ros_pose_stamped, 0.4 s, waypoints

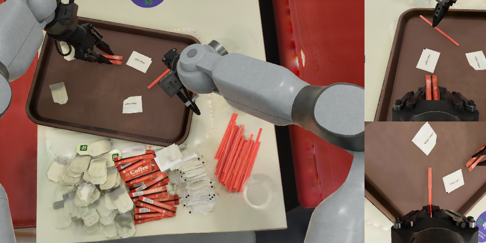R 603 30 34, 35 23 -91, 59 69 40, 5. L 620 193 26, -3 -50 -87, -100 4 1, 25. Camera 115 -34 1260, 27 2 -96, 8 -100 0
right_pose: {position: {x: 0.6029, y: 0.0304, z: 0.0335}, orientation: {x: 0.350, y: 0.912, z: 0.175, w: 0.123}}
right_gripper: {position: 0.0049}
left_pose: {position: {x: 0.6195, y: 0.1933, z: 0.0255}, orientation: {x: 0.671, y: -0.695, z: 0.176, w: 0.188}}
left_gripper: {position: 0.0246}

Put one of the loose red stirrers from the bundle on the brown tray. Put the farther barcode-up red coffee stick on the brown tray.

right_pose: {position: {x: 0.6071, y: 0.0287, z: 0.0255}, orientation: {x: 0.348, y: 0.913, z: 0.176, w: 0.120}}
right_gripper: {position: 0.0000}
left_pose: {position: {x: 0.6294, y: 0.1960, z: 0.0195}, orientation: {x: 0.671, y: -0.695, z: 0.177, w: 0.187}}
left_gripper: {position: 0.0175}
